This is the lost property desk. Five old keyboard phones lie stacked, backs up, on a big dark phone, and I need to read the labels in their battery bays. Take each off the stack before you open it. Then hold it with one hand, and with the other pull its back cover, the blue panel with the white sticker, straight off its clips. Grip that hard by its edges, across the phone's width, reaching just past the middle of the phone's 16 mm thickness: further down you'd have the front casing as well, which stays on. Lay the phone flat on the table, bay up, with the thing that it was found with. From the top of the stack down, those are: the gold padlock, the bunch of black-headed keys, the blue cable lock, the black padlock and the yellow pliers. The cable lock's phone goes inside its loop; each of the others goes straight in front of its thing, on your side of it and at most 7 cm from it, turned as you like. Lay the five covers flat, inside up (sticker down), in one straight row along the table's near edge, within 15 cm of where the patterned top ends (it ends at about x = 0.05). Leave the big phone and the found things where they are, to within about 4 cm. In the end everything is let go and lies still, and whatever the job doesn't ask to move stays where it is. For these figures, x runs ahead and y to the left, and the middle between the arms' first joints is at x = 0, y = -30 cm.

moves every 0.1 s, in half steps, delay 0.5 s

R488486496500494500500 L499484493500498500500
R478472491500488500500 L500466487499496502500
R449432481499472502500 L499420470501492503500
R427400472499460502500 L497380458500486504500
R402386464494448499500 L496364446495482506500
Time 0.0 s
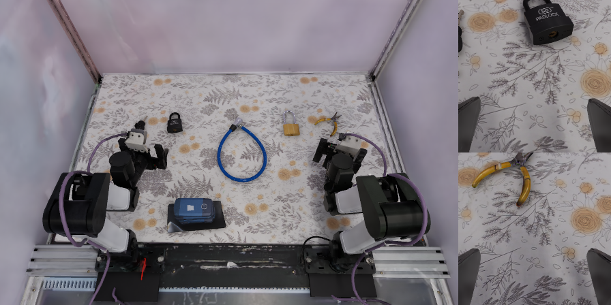C560 R587717381532519593594502467086 L431720387525518595597498475085

R391390463486440497500 L490372441486478506500
R392414461477440493500 L483426444474478507500
R397434456471442492500 L479474449465478507500
R421466462473454491500 L479518467465482507500
R444482469479466494500 L482532478472486506500
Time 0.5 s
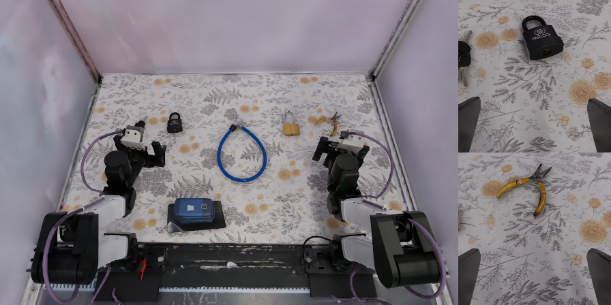C560 R581704378522513597597506477086 L432703383523511597597500476085

R470500480485480495500 L486528488482490504500
R482498486491488495500 L489512495490492502500
R488486494499492497500 L494498499497494501500
R489474499504494497500 L495490502
R492468503507496499500 L496486503
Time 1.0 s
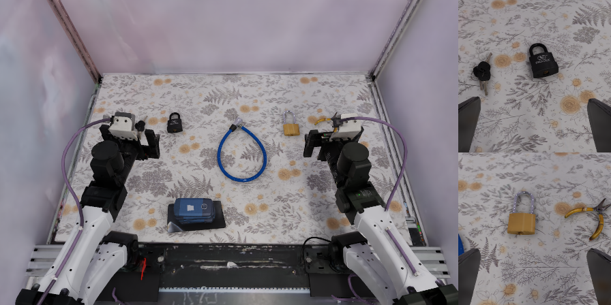C560 R563683374490516598599505510086 L432683375516515598599502484085

R491464504509496500500 L498486504
R494468504509498500500 L499492502
R496480503
R499490502
R501496503
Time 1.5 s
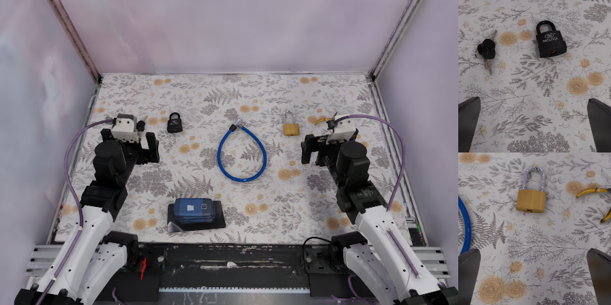C560 R561687371485525596599504515086 L430687374512522597599503487085

R501496503
R501496503
hold
hold
hold
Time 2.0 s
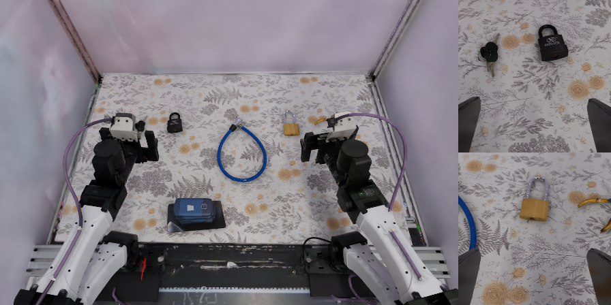C560 R560683372483522596599503516086 L430686374511521597599503488085

R483500494500492500500 L505500503501502489500
R467504485497482501500 L509502505502502479500
R422512465492460498500 L518506509502502452500
R387520445488442496500 L523512512502502429500
R356530427483426494500 L526520515499504410500
R346538419480418490500 L535520515495506399500
R347544418478418486500 L541514516494512392500
R348546419480416483500 L546506515494514389500
R349552417480416481500 L545500514493516386500
R353548414483416480500 L546492512493516386500
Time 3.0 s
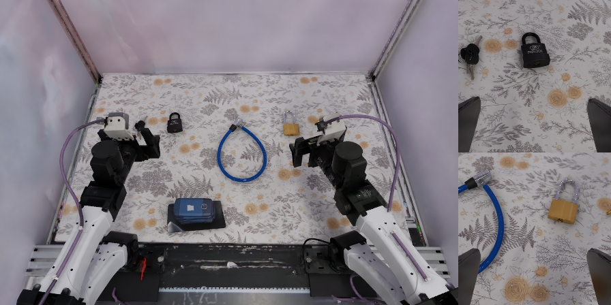C560 R548683368465523591594503535086 L432686375514517598598482489085

R352540411487416482500 L544486511492518388500
R351530413492414485500 L541484507489518389500
R355538415494416486500 L534476504490518401500
R358550417497416485500 L529472501493516411500
R389550428499430488500 L517466497499512439500
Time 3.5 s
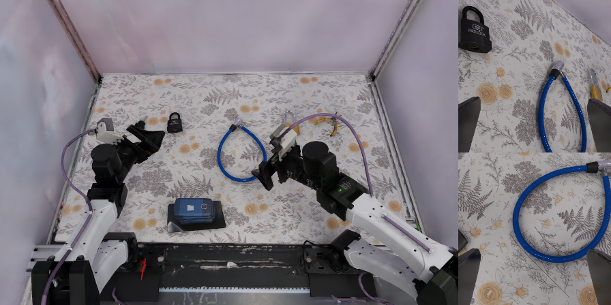C560 R516689354426535558562503578086 L438694379525514596568427493085

R415542441499444493500 L508468493504508462500
R459524461501464498500 L502472487507506481500
R482510478500480500500 L499484488507504490500
R497504487499488502500 L496498489
R501504489497492501500 L496506491
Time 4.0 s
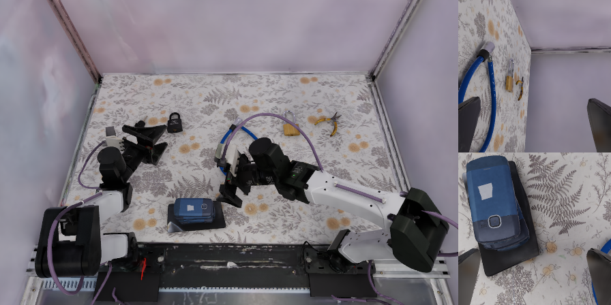C560 R485697340413548512515504599086 L446696382537507593514401502085

R501504489496494498500 L495508493
R503506490496496498500 L497506496
R505506491496496498500 L498504499
R505510491495496497500
R505510491
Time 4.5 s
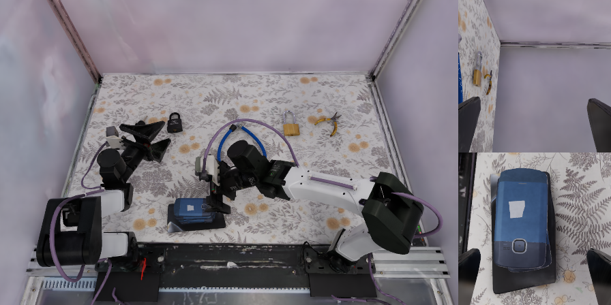C560 R476701335413549497498502600086 L447691382540499592502400498085

R505510494
R506510496
R505508498
R505508498
R504506500
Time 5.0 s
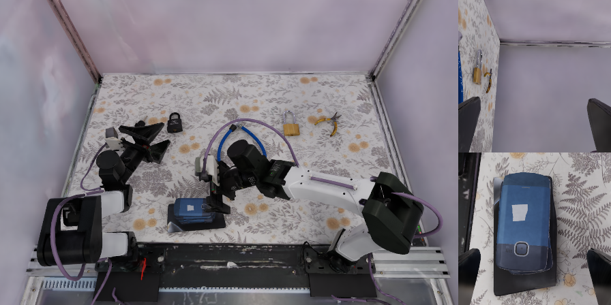C560 R476700334412548495496502600086 L447692381540499592501400498085

R504504502
R502504501
R502504501
hold
hold
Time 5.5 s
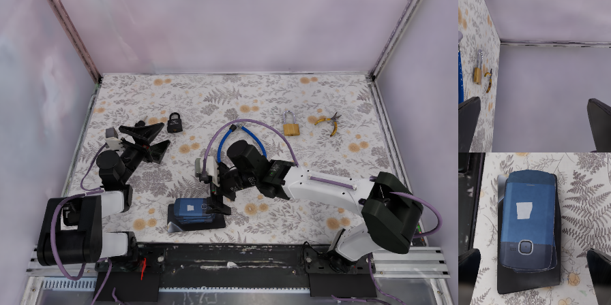C560 R476701333413549494495504600086 L447692381540499592501400499085

R499504497502504501500
R497506496
R495526493504510502500
R490544488505514503500
R488560489505516503500
R486560497504518505500
R484544510505516507500
R486530513506514510500
R486508513506510510500
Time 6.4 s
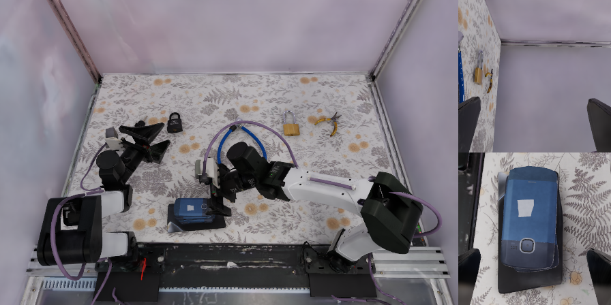C560 R477703332413550494496504600086 L447692381540499592502400498085

R487498512506508510500
R489492508504506509500
R493494505504504506500
R496498503
hold
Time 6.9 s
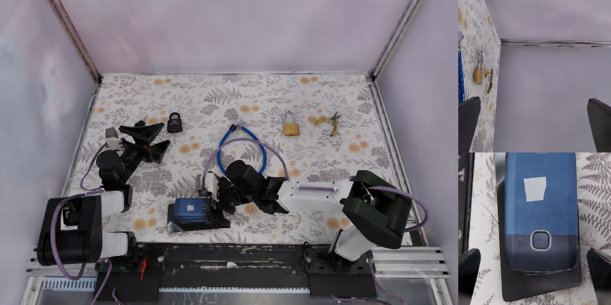C560 R476716330414551499501504600086 L447692381540499592502400498085

hold
hold
hold
hold
hold
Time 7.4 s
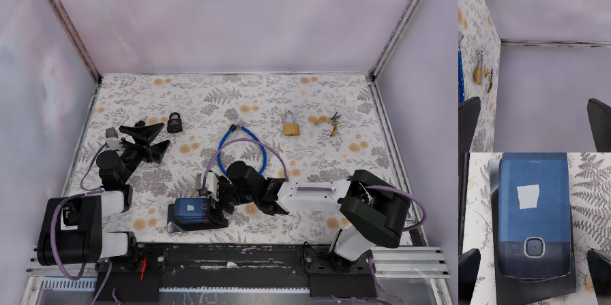C560 R475715331413548501502502600086 L447692381540499592502400498085

hold
hold
R501502498498500499460
R501502498498500499460
R500502500498500499460
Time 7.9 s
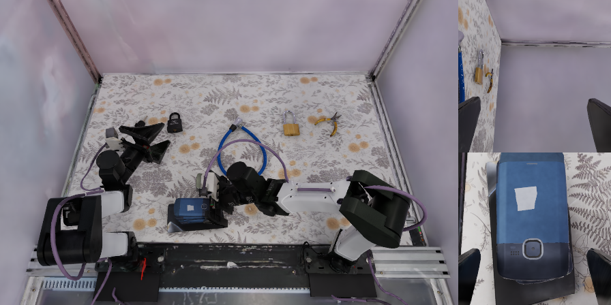C560 R475715331412548502503501600086 L447692381540500592502400499085

R501502498500500500460
R500502500500500500460
R500502500500500500460
R500492500
R500484500503500504490
R500460500506500510490
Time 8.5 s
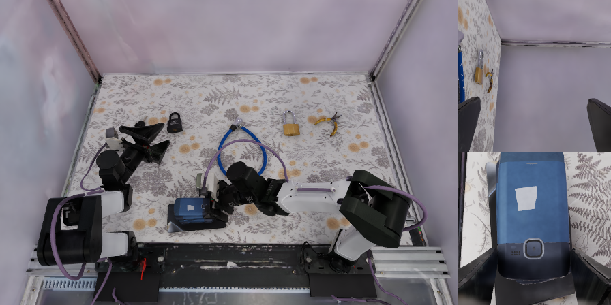C560 R475715331412548502503501600057 L447692381540500592502400499085

R500436500508500515490
R504416509519500521490
R508396520528502528490
R525404553552506526490
R542420584571512525490
R554432615590518517490
R561434636603522514490
R560426643614526506490
